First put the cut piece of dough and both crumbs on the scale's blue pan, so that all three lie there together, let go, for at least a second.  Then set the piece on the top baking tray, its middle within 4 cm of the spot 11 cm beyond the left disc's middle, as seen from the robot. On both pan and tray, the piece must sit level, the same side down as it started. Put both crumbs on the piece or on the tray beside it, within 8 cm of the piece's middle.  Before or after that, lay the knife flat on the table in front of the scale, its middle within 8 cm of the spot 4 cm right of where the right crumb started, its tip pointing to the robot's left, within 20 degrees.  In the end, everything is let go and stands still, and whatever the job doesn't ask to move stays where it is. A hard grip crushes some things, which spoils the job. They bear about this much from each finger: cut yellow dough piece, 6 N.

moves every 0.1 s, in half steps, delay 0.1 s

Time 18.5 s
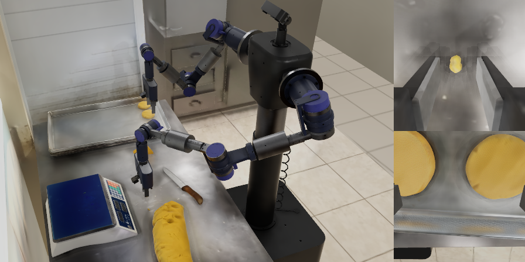C534 R435804747498600498465501594090e488789775 L441825599500600500465500594027e518737557

L500506500
L500506500
L500506500
L500506500
L500504500
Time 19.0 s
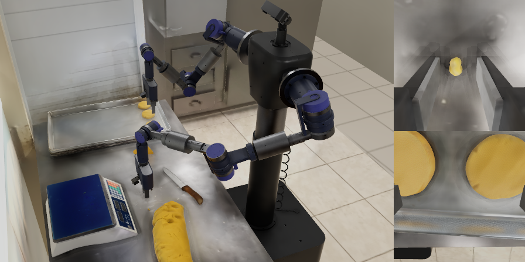C534 R435804747498600498465501594090e488789775 L441827599500600500465500594027e518738557

L500504500500500500495
L500502500500500500495
L500500500500500500495
L500500500500500500495
L500500500500500500495
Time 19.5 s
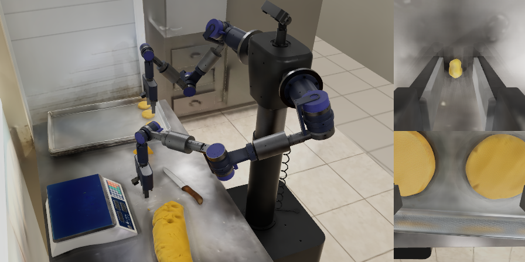C534 R435804747498600498465501594090e488789775 L441828599500600500465500593022e518738557

L500500500500500500495
L500500500500500500495
L500500500500500500495
L500500500500500500495
L500500500500500500495
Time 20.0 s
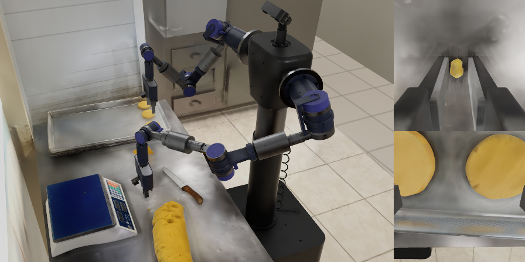C534 R435804747498600498465501594090e488789775 L441828599500600500465500593015e518738557

L500500500500500500495
L500500500500500500495
L500500500500500500495
L500500500500500500495
L500500500500500500495
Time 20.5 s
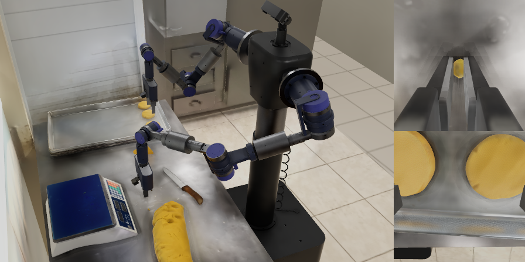C534 R435804747498600498465501594090e488789775 L441827599500600500465500594008e518738557

L500500500500500500495
L500500500500500500495
L500500500500500500509
L500490500
L500480500
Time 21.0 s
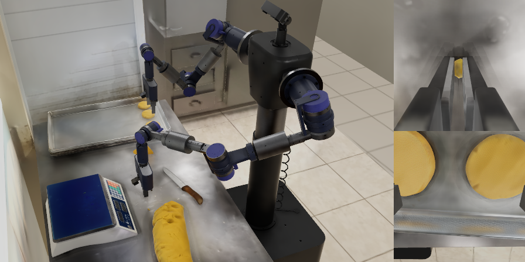C534 R435804747498600498465501594090e488789775 L441827599500600500465500594006e518738557

L500472500500500500509
L500472500
L498472499
L500472500
L500470500
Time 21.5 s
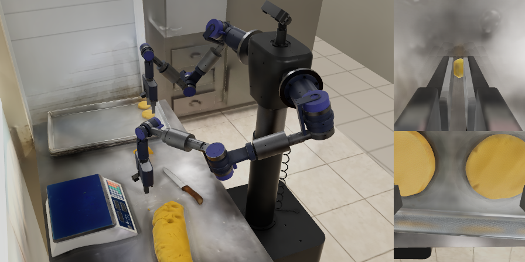C534 R435804747498600498465501594090e488789775 L442822599500600499466501594007e517736556

L500470500
L498480499
L498482499
L500476500
L500470500
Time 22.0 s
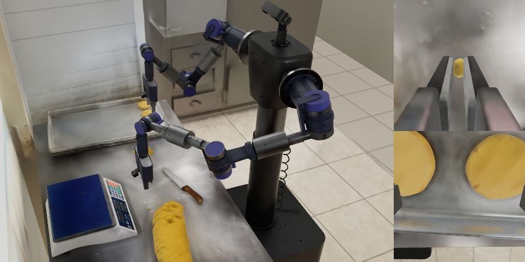C534 R435804747498600498465501594090e488789775 L442816599500600499465501594008e516733554

L501470498
L500470500
L498470499
L498482499
L500494500
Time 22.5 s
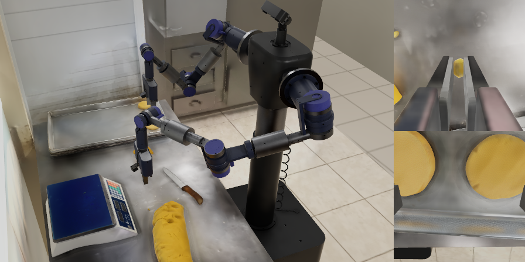C534 R435804747498600498465501594090e488789775 L442808599500600499465501594008e516730553

hold
hold
hold
L492498497499498502500e499500502
L472492494499496508500e499502508
L448486492496494516500e499504515
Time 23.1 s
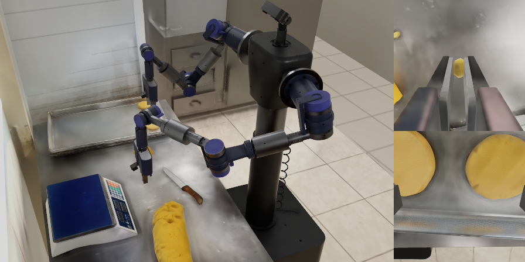C534 R435804747498600498465501594090e488789775 L442808599500600500465500594008e516730553

L428478487494492521500e497504525
L415472482490492526500e497506531
L407468475490490528500e500508536
L408466473489488530500e499510538
L414466469487488529500e501512539
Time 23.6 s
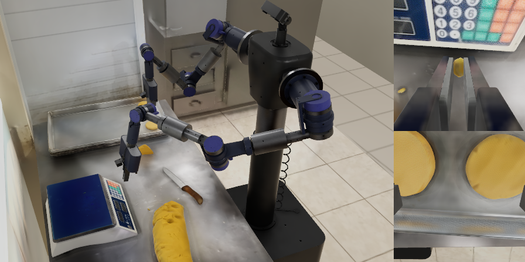C534 R435804747498600498465501594090e488789775 L419799593476597491457498590008e515731560

L421468465486490527500e502510541
L432470465487490525500e502510541
L444476467486492521500e503510537
L456484474486494516500e502506535
L468486482489496513500e502506529
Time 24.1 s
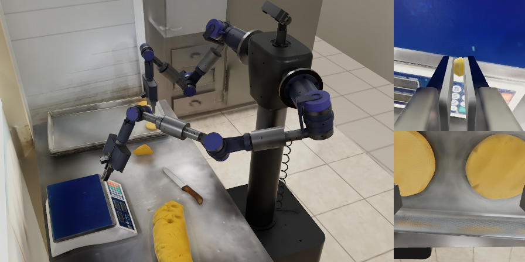C534 R435804747498600498465501594090e488789775 L402791584458588477450498586008e515734569

L478490485492496510500e503506520
L488496491494498504500e502502513
L496498499e500500506
hold
hold
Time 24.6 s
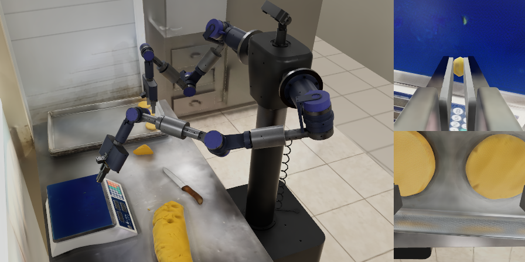C534 R435804747498600498465501594090e488789775 L397790581453583470447500585008e516734574

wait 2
L500512500503500499500
L500522500504500495500
L501526498505500493500
L500524500504500495500
L500518500
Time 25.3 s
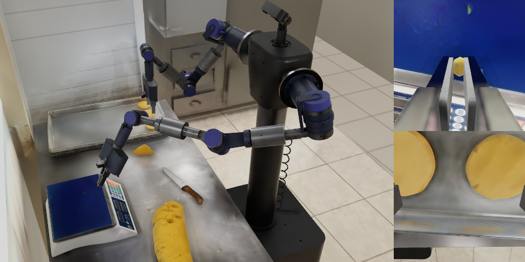C534 R435804747498600498465501594090e488789775 L397795580456585472447501585008e516734576

L500516500
L500510500500500500514
L500502500500500500513
hold
hold
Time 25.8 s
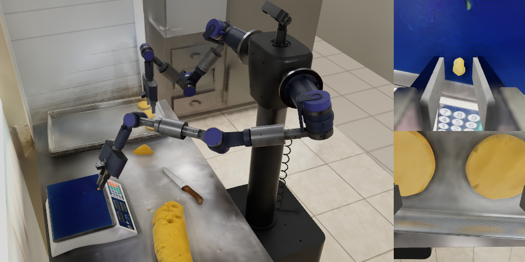C534 R435804747498600498465501594090e488789775 L397797580456585472447500585021e516733577

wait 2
L500488500
L500476500
L500484500
L501484503
L505476504e496490482
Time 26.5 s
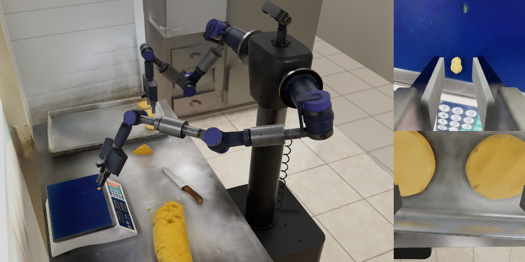C534 R435804747498600498465501594090e488789775 L397794581456585473447500585021e515732576

L507472505e496488477
L508474501
L504484501
L504484501
L507476505
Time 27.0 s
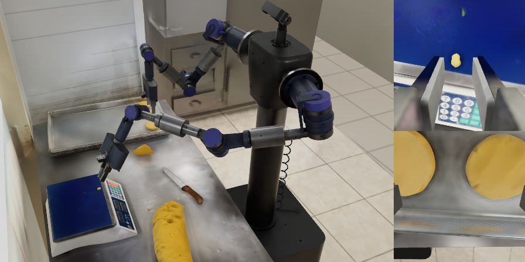C534 R435804747498600498465501594090e488789775 L399789582456586473448500585021e515731572

L507472505
L508472503
L504484501
L500496500
Le498492495
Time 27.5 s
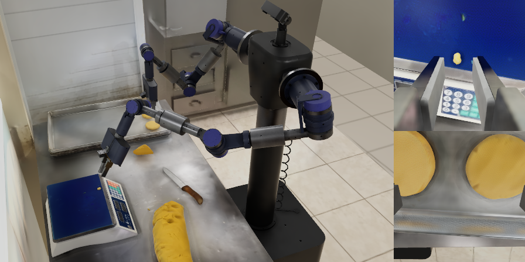C534 R435804747498600498465501594090e488789775 L400783583456586473448500585021e514730570

Le498492495
hold
hold
hold
hold
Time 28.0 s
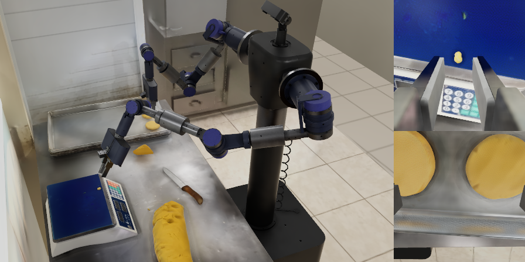C534 R435804747498600498465501594090e488789775 L401784583457586473447500585021e514730570

L502502501499502497500e500498500
L506508500499506496500e500502500
L514516503498510493500e503512497
L521524506496516488500e505516498
L529534502495520483500e506520496
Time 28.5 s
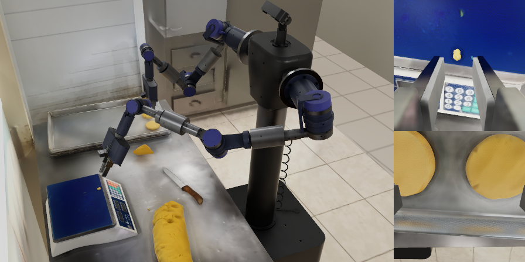C534 R435804747498600498465501594090e488789775 L401783583457586474451502587021e514730569

L533538502495524483500e509524493
L539542504494530481500e510530491
L544544503495532479500e511530493
L546546502496534477500e512532496
L549548499496538475500e515534495
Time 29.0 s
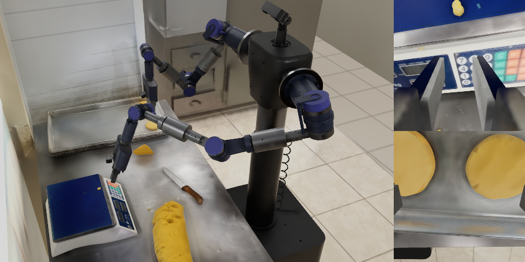C534 R435804747498600498465501594090e488789775 L411794584467592480479514597021e517738567

L552546498498540476500e515538493
L554546498499540478500e519540490
L556546497499540478500e519540490
L556544493501540479500e520538492
L556540493503538480500e520538492
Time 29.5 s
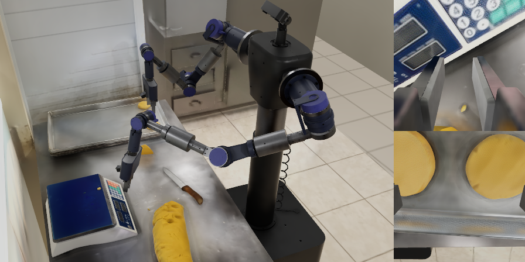C534 R435804747498600498465501594090e488789775 L425806584481597487520516597021e521748565

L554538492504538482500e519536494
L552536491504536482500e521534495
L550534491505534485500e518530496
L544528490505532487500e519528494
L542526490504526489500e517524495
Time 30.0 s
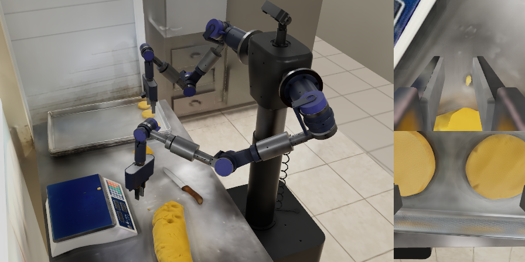C534 R435804747498600498465501594090e488789775 L438815581493600495554508584021e526756564

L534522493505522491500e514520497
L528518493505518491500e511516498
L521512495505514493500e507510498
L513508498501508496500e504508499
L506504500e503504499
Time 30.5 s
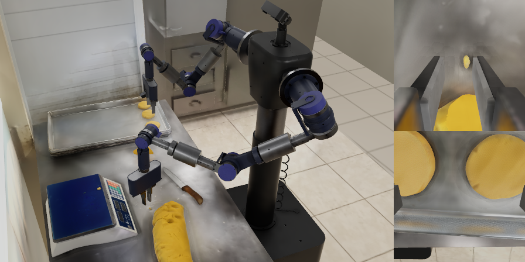C534 R435804747498600498465501594090e488789775 L445819579499600500567501574021e529761563

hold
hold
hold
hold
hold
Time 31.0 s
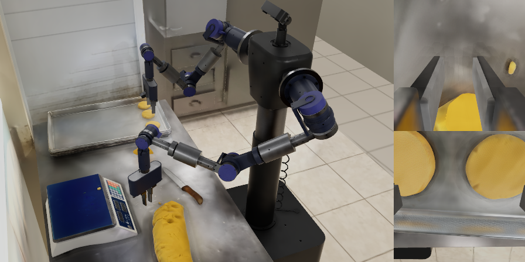C534 R435804747498600498465501594090e488789775 L446819579500600500568500574021e530761563

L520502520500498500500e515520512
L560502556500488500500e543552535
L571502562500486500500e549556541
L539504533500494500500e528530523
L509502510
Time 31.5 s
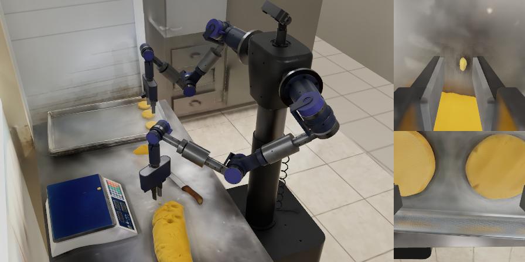C534 R435804747498600498465501594090e488789775 L456820588500600499563500577021e536769568

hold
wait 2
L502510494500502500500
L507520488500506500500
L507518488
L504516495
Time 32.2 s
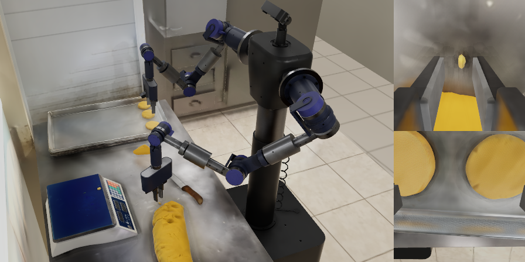C534 R435804747498600498465501594090e488789775 L457822587500600499564501577021e538771568

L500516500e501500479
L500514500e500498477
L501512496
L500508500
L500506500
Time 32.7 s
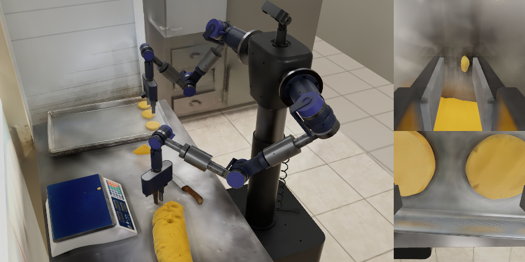C534 R435804747498600498465501594090e488789775 L457825586499600499565501576021e538771564

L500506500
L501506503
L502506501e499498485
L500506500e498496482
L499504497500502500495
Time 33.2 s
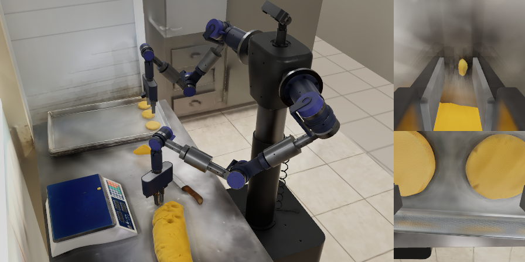C534 R435804747498600498465501594090e488789775 L457827586500600499565501576021e539771563

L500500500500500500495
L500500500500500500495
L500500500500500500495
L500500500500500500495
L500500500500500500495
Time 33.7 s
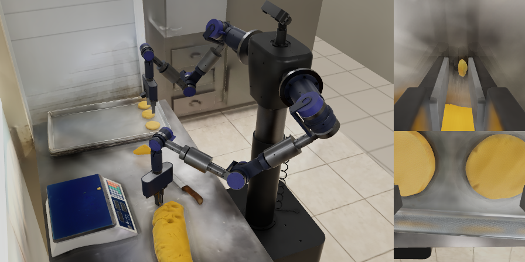C534 R435804747498600498465501594090e488789775 L457827586500600499565501576014e539771562

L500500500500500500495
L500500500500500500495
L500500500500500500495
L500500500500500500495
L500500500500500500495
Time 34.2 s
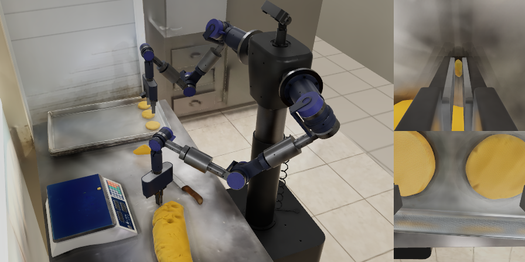C534 R435804747498600498465501594090e488789775 L457827586500600499565501576005e538771562

hold
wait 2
L500488500500500500509
L500478500
L500474500
L500472500500500500509
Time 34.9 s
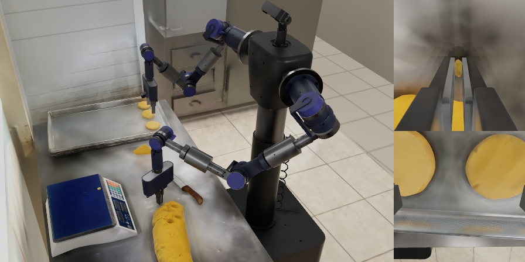C534 R435804747498600498465501594090e488789775 L458826586500600499565501576006e538771562

L498470499
L498470499
L500482500e493490485
L500482500e493490485
L499474497
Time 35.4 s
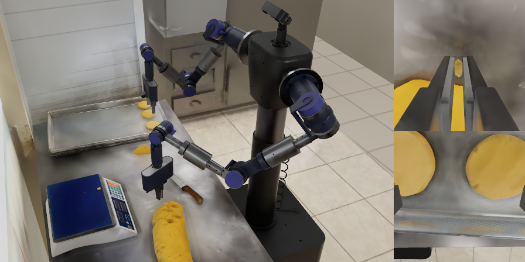C534 R435804747498600498465501594090e488789775 L458819586500600499565500576006e536769561

L498470499
L500472500
L500482500
L500492500
hold
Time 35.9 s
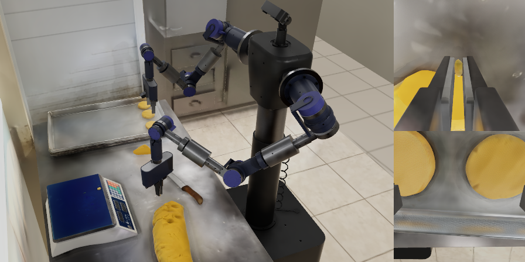C534 R435804747498600498465501594090e488789775 L458813586500600499565501576006e535767560

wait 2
L497500501e498498499
L487500506499494502500e495494502
L475498510498486506500e490488505
L465496515495480507500e485482507
L456494516494476511500e479476511
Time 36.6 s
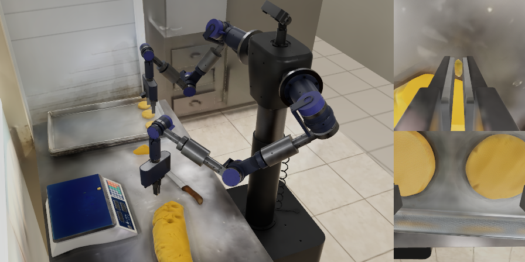C534 R435804747498600498465501594090e488789775 L454813587498600498559503581006e533765561

L446492519493472512500e478472513
L438490518495468515500e473466516
L432484518494464517500e473462516
L429482515493460519500e472458518
L423478512496460524500e474458518
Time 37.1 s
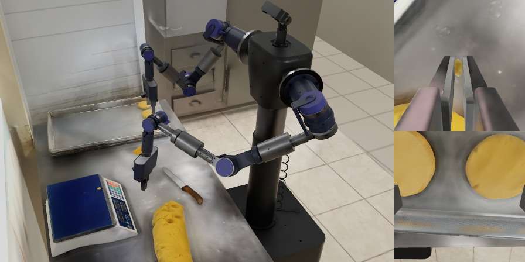C534 R435804747498600498465501594090e488789775 L439810591487599490530514595006e527756564

L421474507497460526500e474458518
L420470503497458526500e474454520
L419462500499458527500e475450523
L421458495500460530500e477452522
L424454492502464530500e481456518
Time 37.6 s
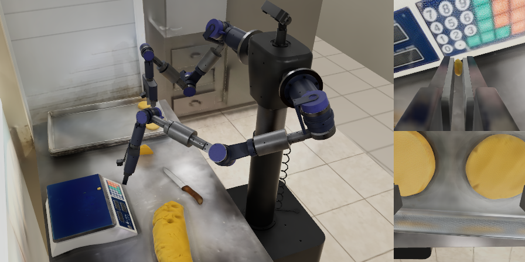C534 R435804747498600498465501594090e488789775 L418803592469593479486517598006e520745570

L429454489502466529500e482458519
L434452489503468527500e484458520
L441452487503474527500e488464517
L449456488504478523500e491472512
L461464490504482518500e493476512
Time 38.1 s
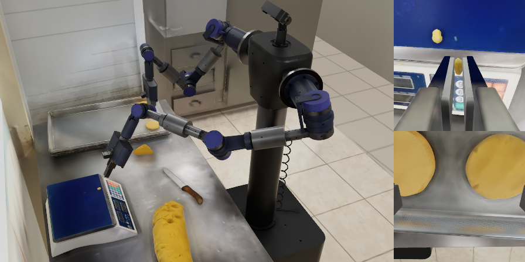C534 R435804747498600498465501594090e488789775 L401791589454584471455506589006e516735574

L471470492503488514500e495482509
L482482496501494509500e497488503
L494494498e499494504
hold
hold
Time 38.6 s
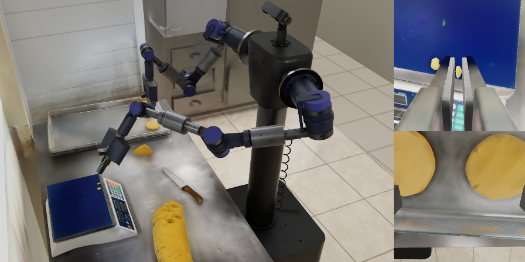C534 R435804747498600498465501594090e488789775 L396786588449580468448500585006e515731576

hold
hold
L499512497501500498500
L498524493503500497500
L498518495
L498520495501500496500
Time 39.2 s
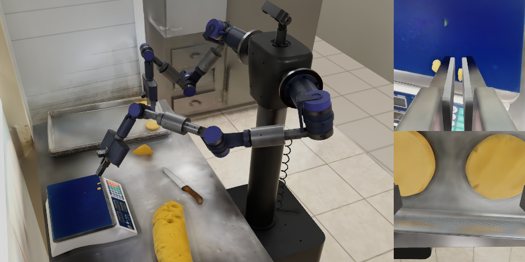C534 R435804747498600498465501594090e488789775 L396787587449580468447500585006e515731576

L498526495
L499518497
L499518497501500496500
L498520495e498486510
L497518497503500499500e498490506
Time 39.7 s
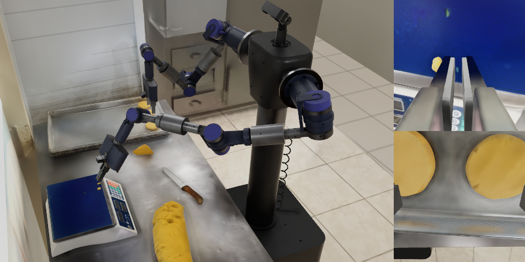C534 R435804747498600498465501594090e488789775 L395794586452582470447501585006e515731579

L498510499
L501510498
L500512500
L500508500500500500514
L500502500500500500513
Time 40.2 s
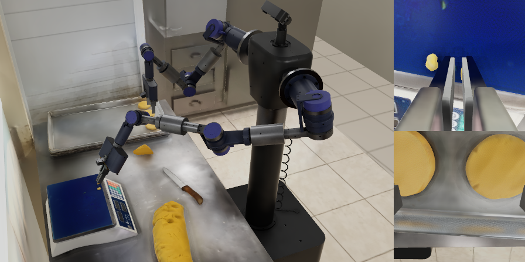C534 R435804747498600498465501594090e488789775 L395796585452583471447500585010e515730580

hold
hold
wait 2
L500488500
L500476500
L498484499
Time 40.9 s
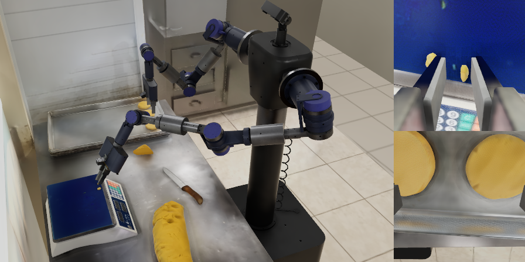C534 R435804747498600498465501594090e488789775 L395796586452583471447500585019e515730580

L504484501500500500539
L509478505500500500539
L509474505500500500522
L506482500e494486481
L503494499e496486488
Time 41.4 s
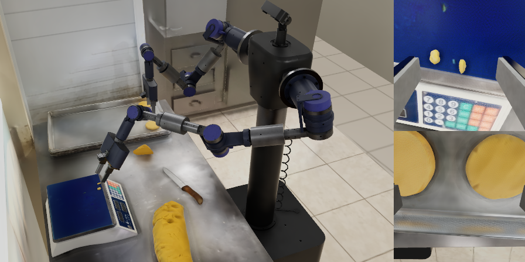C534 R435804747498600498465501594090e488789775 L397791587452583471448500585058e515730576

L499498496
hold
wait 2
L506502500499502496500e500498500
L521508501498508489500e498500487
L542516502496516482500e500506464
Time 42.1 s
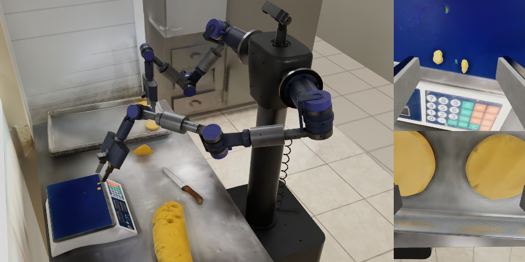C534 R435804747498600498465501594090e488789775 L397790587453583471448501586058e514728574

L568524501495526473500e502510443
L592528497494534464500e503512429
L617532494494542457500e507512422
L641530487494550451500e510512414
L661528478492556446500e515510412
